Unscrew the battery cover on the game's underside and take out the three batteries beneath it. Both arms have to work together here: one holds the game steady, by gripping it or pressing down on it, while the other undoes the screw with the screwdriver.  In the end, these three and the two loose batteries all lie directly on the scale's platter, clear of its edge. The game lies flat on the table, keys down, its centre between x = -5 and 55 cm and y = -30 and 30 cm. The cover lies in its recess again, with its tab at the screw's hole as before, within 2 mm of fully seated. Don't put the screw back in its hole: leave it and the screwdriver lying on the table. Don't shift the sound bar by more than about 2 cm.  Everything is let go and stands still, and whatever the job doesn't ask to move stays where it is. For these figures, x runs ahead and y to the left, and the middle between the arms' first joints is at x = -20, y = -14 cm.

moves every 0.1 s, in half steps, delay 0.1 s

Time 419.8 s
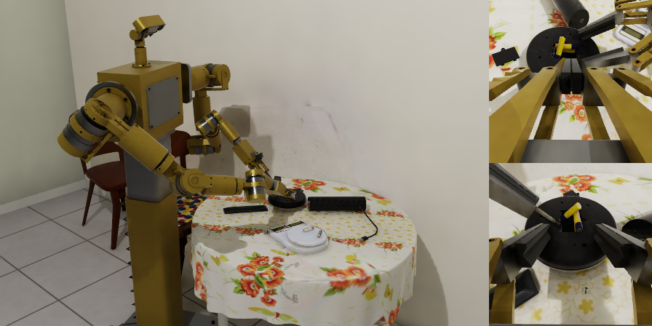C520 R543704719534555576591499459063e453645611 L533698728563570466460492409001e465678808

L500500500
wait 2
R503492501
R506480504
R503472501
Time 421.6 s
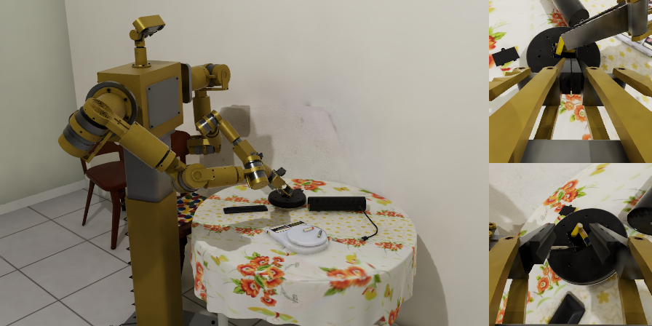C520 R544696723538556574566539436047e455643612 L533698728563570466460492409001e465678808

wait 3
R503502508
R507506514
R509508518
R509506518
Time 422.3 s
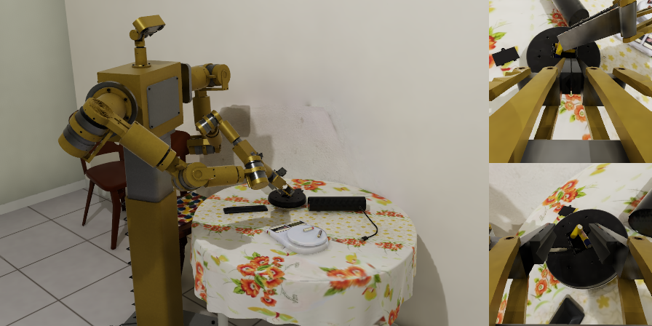C520 R545697725538556573567538436047e455642614 L533698728563570466460492409001e465678808

R507506519
R507506519
R505502513
R502498506
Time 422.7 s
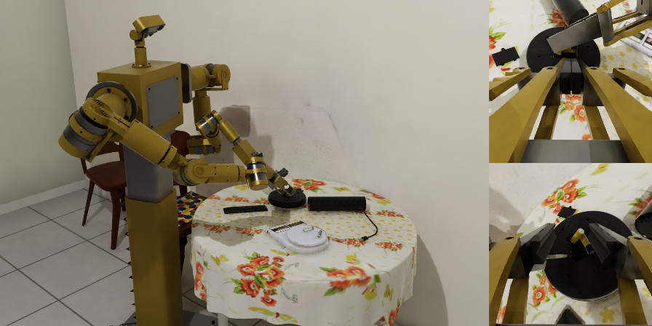C520 R547699728538556573567538436047e455640619 L533698728563570466460492409001e465678808

hold
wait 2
R500500500500500500495
R500500500500500500495
R500500500500500500495
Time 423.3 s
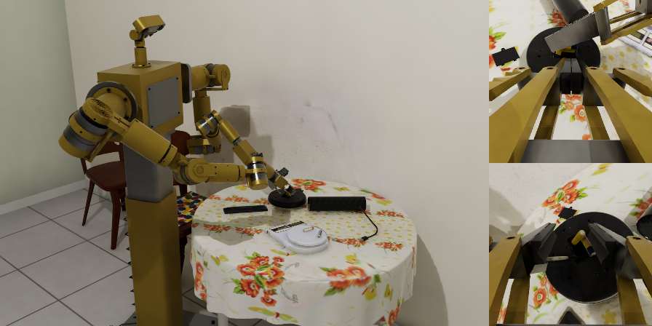C520 R547698728538556573567538436045e455639620 L533698728563570466460492409001e465678808

R500500500500500500495
R500500500500500500495
hold
hold
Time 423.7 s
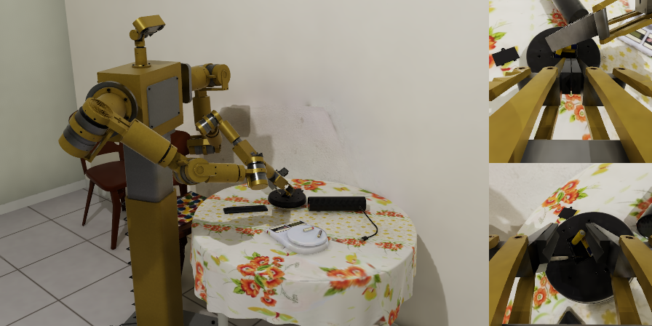C520 R547698728538556573567538436039e455639620 L533698728563570466460492409001e465678808

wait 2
R500500500500500500495
R500500500500500500495
R498500501500500500495
R500500500500500500495
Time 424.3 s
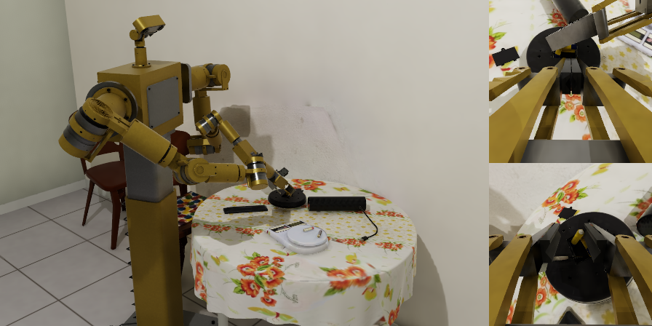C520 R547698728538556573567538436034e455639620 L533698728563570466460492409001e465678808

hold
hold
hold
hold
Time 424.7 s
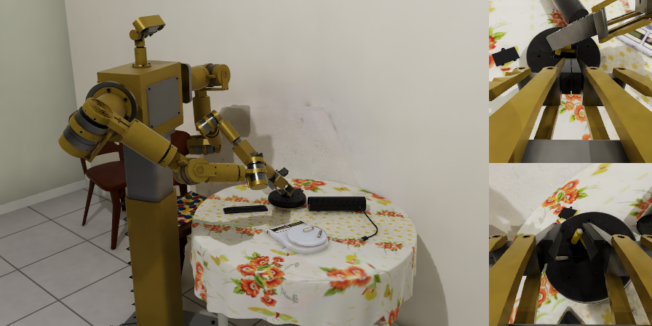C520 R547698728538556573567538436030e455639620 L533698728563570466460492409001e465678808

hold
R500500500500500500495
R500500500500500500495
R500500500500500500495
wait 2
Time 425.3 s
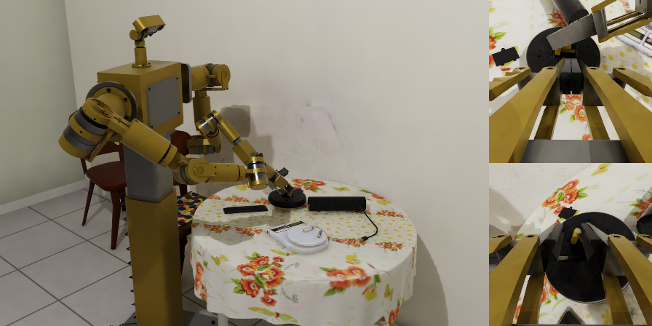C520 R547698728538556573567538436025e455639620 L533698728563570466460492409001e465678808

hold
R500500500500500500495
R500500500500500500495
R500500500500500500495
R500500500500500500495
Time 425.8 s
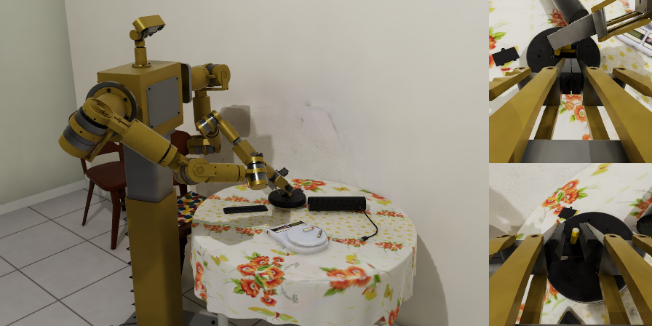C520 R547698728538556573567538436021e455639620 L533698728563570466460492409001e465678808

R500500500500500500495
hold
hold
hold
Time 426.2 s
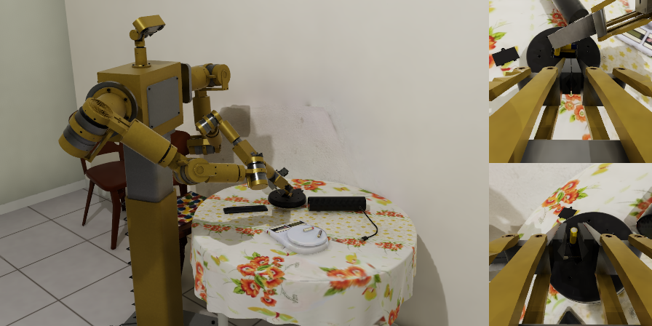C520 R547698728538556573567538436016e455639620 L533698728563570466460492409001e465678808

hold
R500500500500500500495
R500500500500500500495
R500500500500500500495
R500500500500500500495
R500500500500500500495
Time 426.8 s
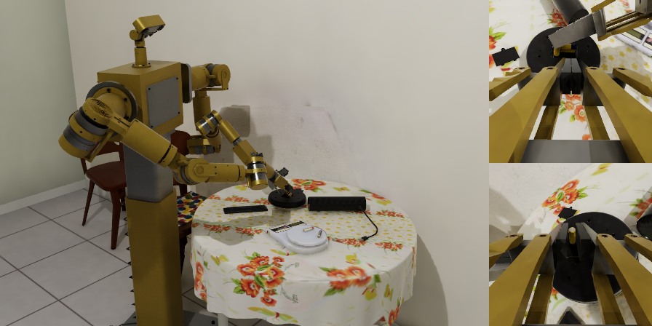C520 R547698728538556573567538436010e455639620 L533698728563570466460492409001e465678808

R500500500500500500495
R500500500500500500495
R500500500500500500495
R500500500500500500507
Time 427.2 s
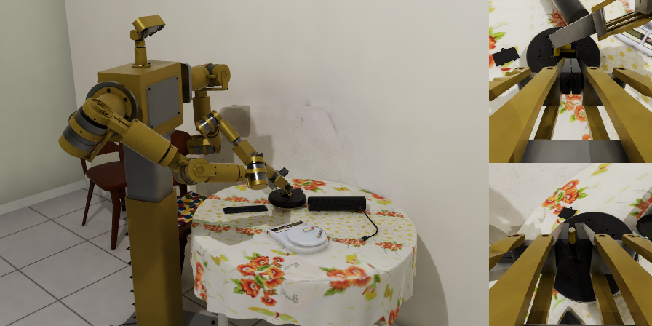C520 R547698728538556573567538436009e455639620 L533698728563570466460492409001e465678808

hold
hold
hold
hold
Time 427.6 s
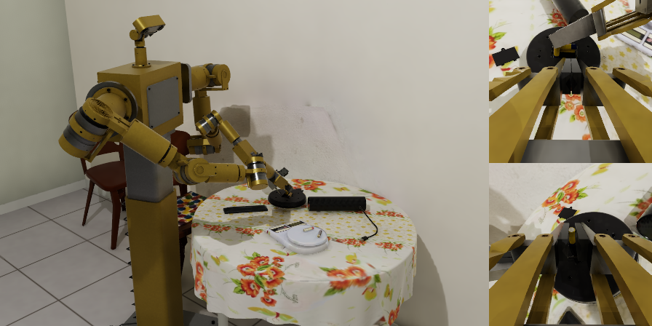C520 R547698728538556573567538436009e456639620 L533698728563570466460492409001e465678808

hold
R502488499
R504476499
R503468497
R501466496
R497460473
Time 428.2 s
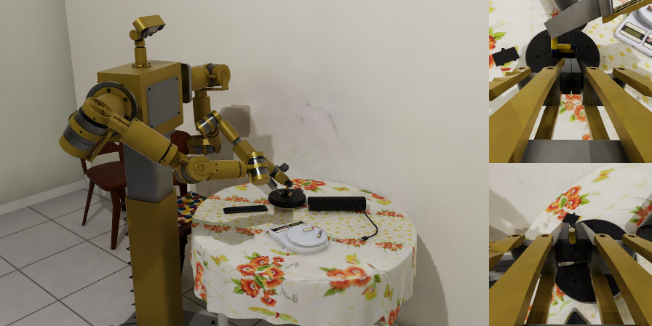C520 R548693729538556574566540436009e456638618 L533698728563570466460492409001e465678808

R493456456498500494500
R505478411495502485500
R512496379495502480500
R518510358495504480500
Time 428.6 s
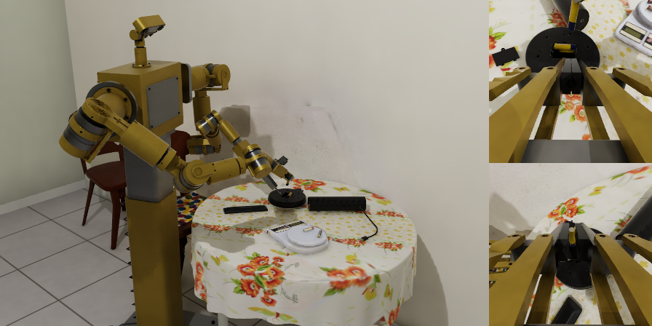C520 R548684718542553573569534436009e456641604 L533698728563570466460492409001e465678808

R519512355495504480500
R517512356495504480500
R517512356495506480500
R515510357495506480500
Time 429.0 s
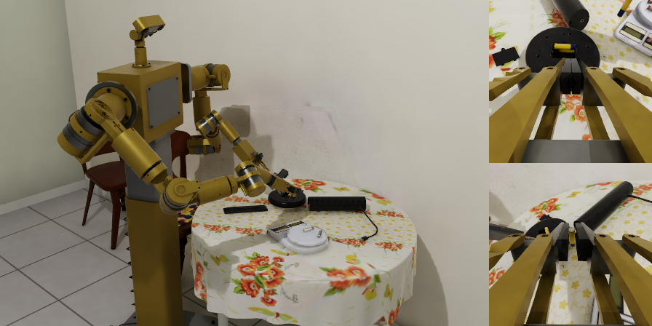C520 R551685690551549571572520434009e448648582 L533698728563570466460492409001e465678808

R515512357495506480500
R515512357495506480500
R513512357496504482500
R513512368495504485500
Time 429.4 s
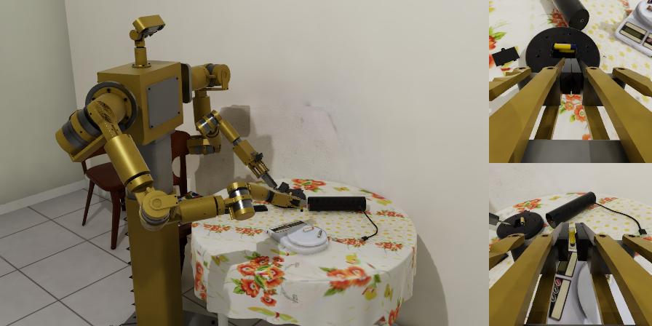C520 R554685662560541568573506432009e437652566 L533698728563570466460492409001e465678808

R513512381497506486500
R507526430499504492500e466526499
R500544470e481528517
R497528497
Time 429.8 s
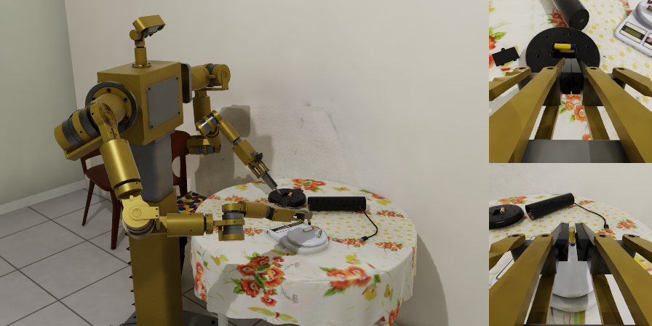C520 R557688642566537565571498430009e429655560 L533698728563570466460492409001e465678808

R498508501
hold
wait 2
R500508500
R500514500
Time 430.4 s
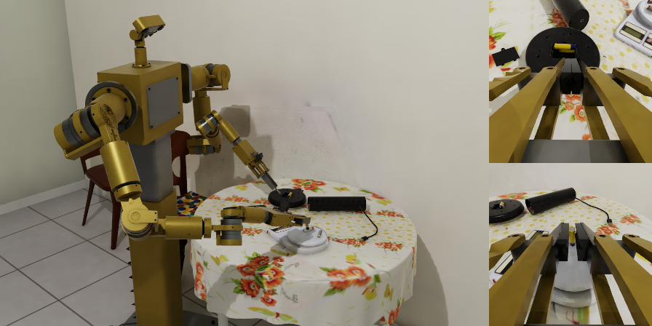C520 R556691642565538566571499430009e428657562 L533698728563570466460492409001e465678808

R500518500
R500518500
R494514496
R488508491
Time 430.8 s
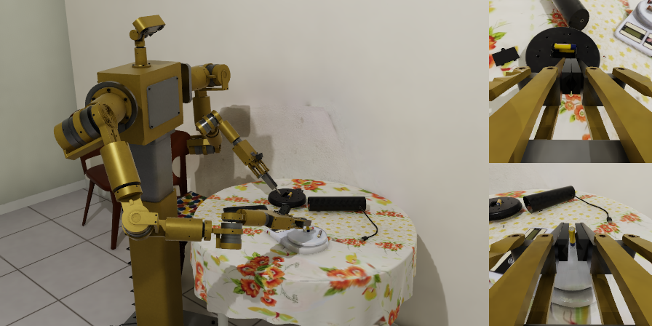C520 R556694641566537566571498430009e428658563 L533698728563570466460492409001e465678808

R487508488
R486510486
R486512486
R487514488
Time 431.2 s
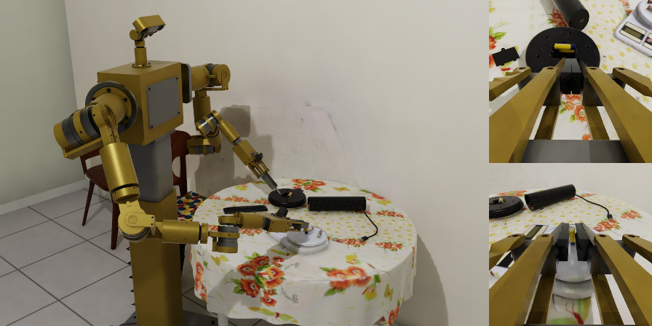C520 R554695640566537566571499430008e425659562 L533698728563570466460492409001e465678808

R490514489
R490516489
R490518491
R491520493
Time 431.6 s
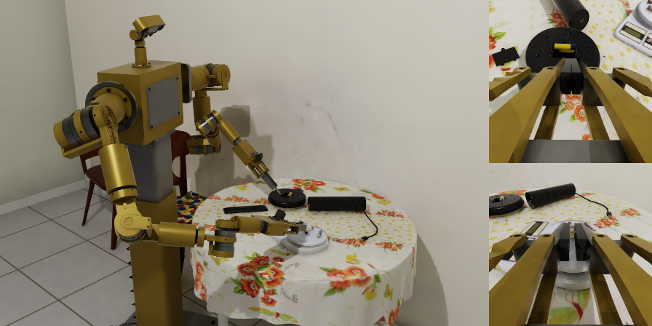C520 R552697638566536566571499430006e423660562 L533698728563570466460492409001e465678808

R494518494
R494514496
R497508499
hold
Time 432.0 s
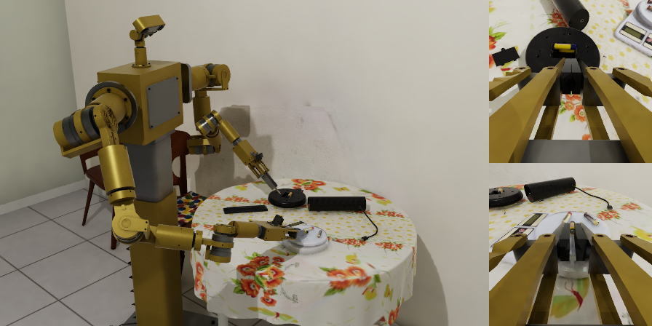C520 R550701636565537566571498430006e422661562 L533698728563570466460492409001e465678808

hold
hold
R500500500500500500514
hold
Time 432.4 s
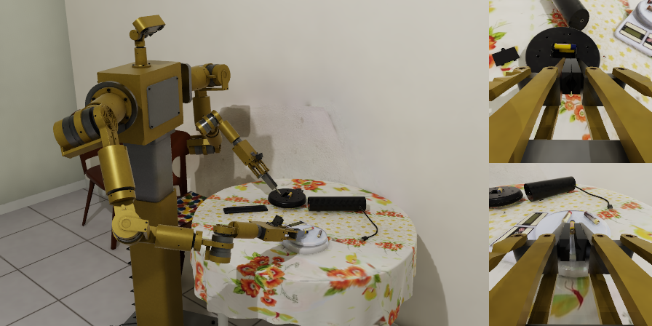C520 R550701636565537566571499430007e422661562 L533698728563570466460492409001e465678808

R500500500500500500496
R500500500500500500495
R500500500500500500495
hold
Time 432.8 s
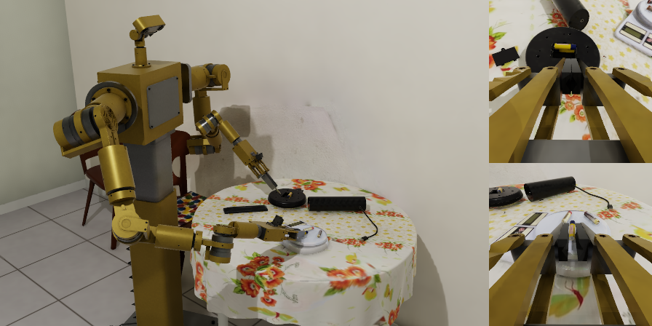C520 R550701636565537566571499430009e422661562 L533698728563570466460492409001e465678808

hold
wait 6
R500500500500500500509
R500500500500500500509
R500500500500500500507
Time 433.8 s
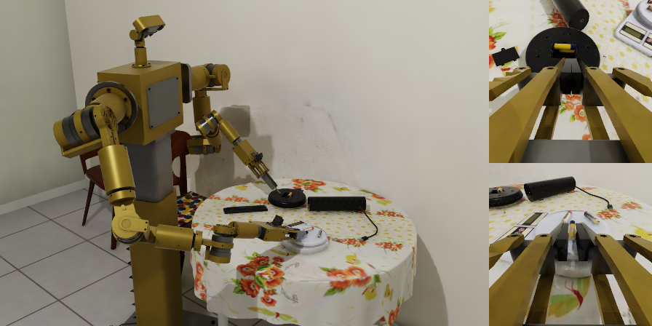C520 R550701636565537566571499430012e422661562 L533698728563570466460492409001e465678808

hold
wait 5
R492468496
R487434492
R485448529494492500505
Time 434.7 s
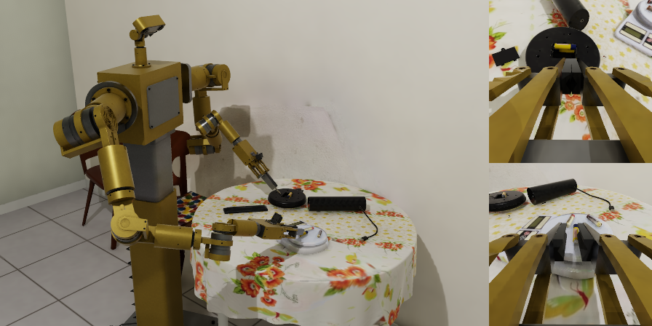C520 R549697637565537566571501430016e422660560 L533698728563570466460492409001e465678808

R487474572491488503505
R492486609492486503509
R493492623492484503507
R492496632493482505510
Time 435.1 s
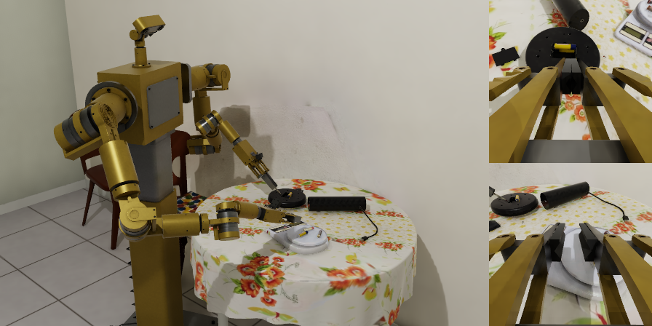C520 R546693651559543569576499435022e428656560 L533698728563570466460492409001e465678808

R494494632492482503507e561496576
R494492632495484504510e555496584
R493492636495484504507
R492494634493484505509
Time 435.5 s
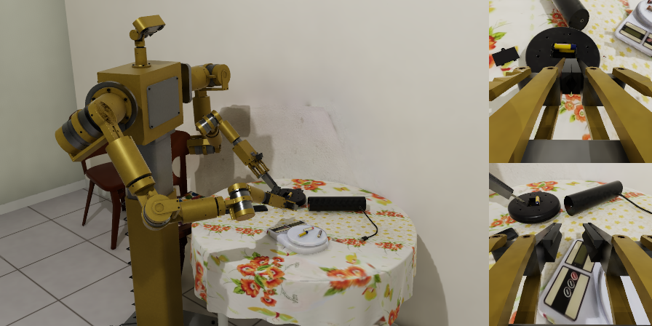C520 R545694677549549572583499445032e440654575 L533698728563570466460492409001e465678808

R490494633493482505507
R494496632495484504509
R496500633495486504507
R504512607497490503500
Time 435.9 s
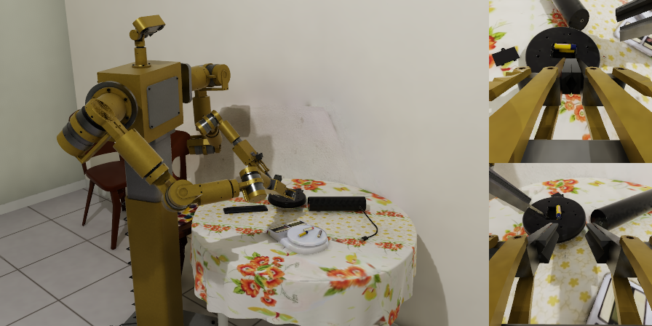C520 R544696703539555574589499454041e450649594 L533698728563570466460492409001e465678808

R517524583
R512516545
R498502518
hold
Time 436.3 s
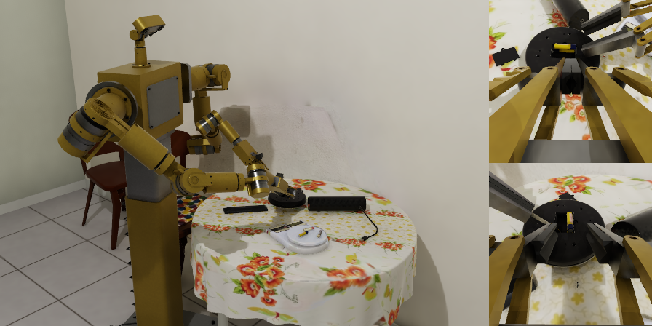C520 R545700716535557575591500458043e454644609 L533698728563570466460492409001e465678808

hold
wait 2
R501500504500500500495
R503502508500500500495
R503502509500500500495
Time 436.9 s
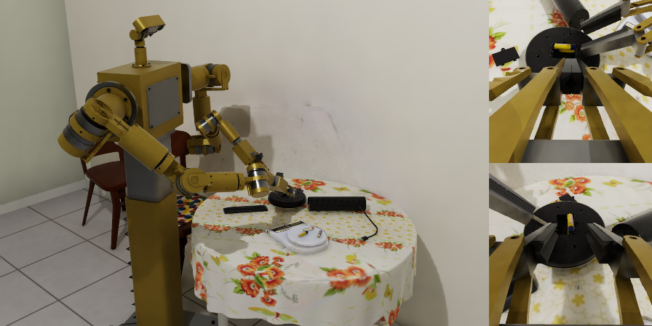C520 R545700717535557575591500458041e454644610 L533698728563570466460492409001e465678808

R503500509500500500495
R503500509500500500495
R501502510500500500495
R501504510500500500495
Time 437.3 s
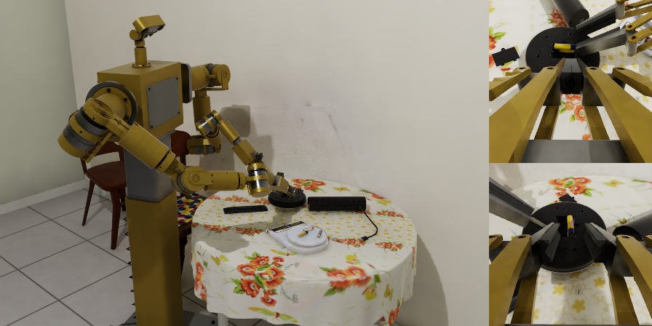C520 R546701718535557575591500458035e455643612 L533698728563570466460492409001e465678808

R504504511500500500495
R504506511500500500495
R504506511500500500495
R502508506500500500495
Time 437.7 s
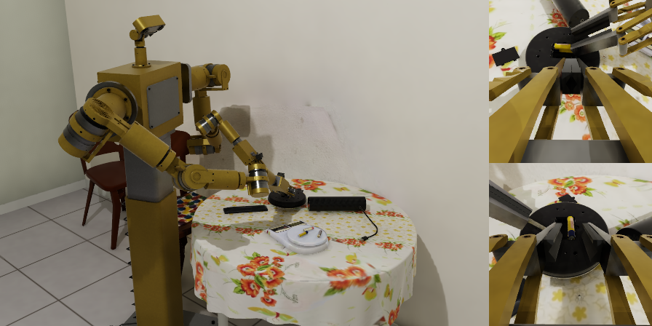C520 R546702720535557574591499458029e455642615 L533698728563570466460492409001e465678808

R499508503500500500495
R500506500500500500495
R501502502
hold
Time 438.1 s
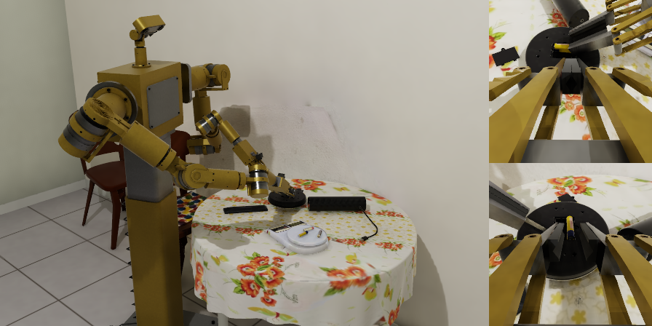C520 R547703721535557574591499458023e455641616 L533698728563570466460492409001e465678808

hold
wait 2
R500500500500500500495
R500500500500500500495
R500500500500500500492
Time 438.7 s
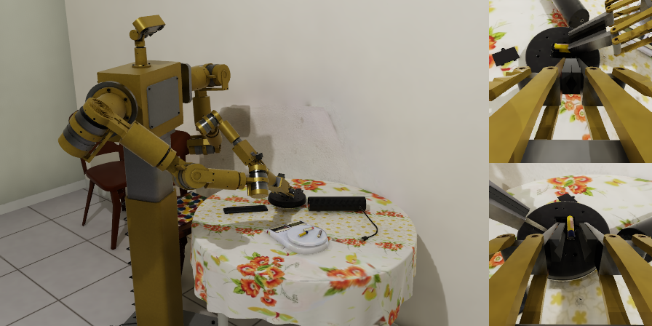C520 R547703721535557574591499458019e455641616 L533698728563570466460492409001e465678808

R500500500500500500492
R500500500500500500493
R500500500500500500495
R498500501500500500495
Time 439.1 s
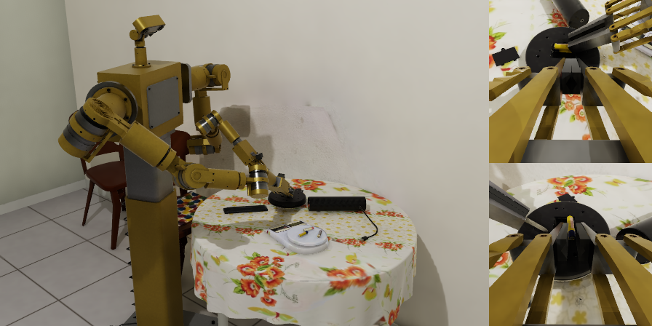C520 R547703721535557574591499458010e455641616 L533698728563570466460492409000e465678808

R500500500500500500495
R499502498500500500495
R500498500500500500506
hold
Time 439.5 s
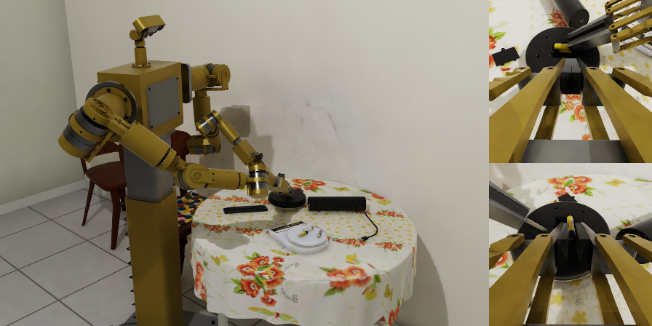C520 R547703721535557574591499458010e455641616 L533698728563570466460492409000e465678808

hold
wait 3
R500490500
R499478498
R491470482
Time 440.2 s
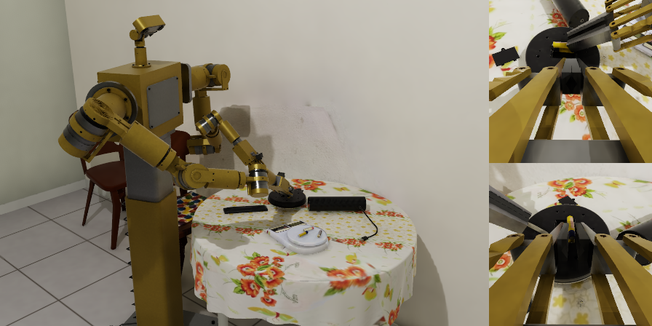C520 R547701722535556575590500457010e455642615 L533698728563570466460492409000e465678808

R485466465
R487476426499504498500
R489480396501510497500
R497498372499516498500
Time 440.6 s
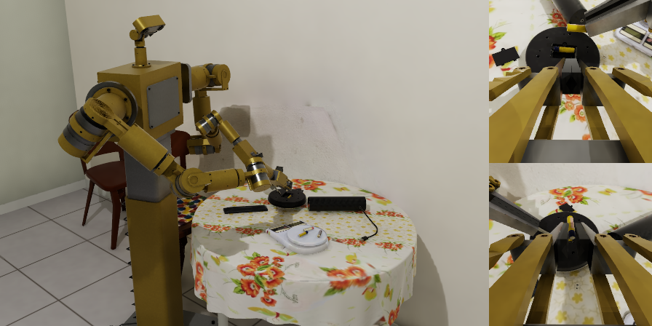C520 R545692713538554575589500455010e454645602 L533698728563570466460492409000e465678808

R506508366499518498500
R505508365499520496500
R505510365499522498500
R503508365499520498500
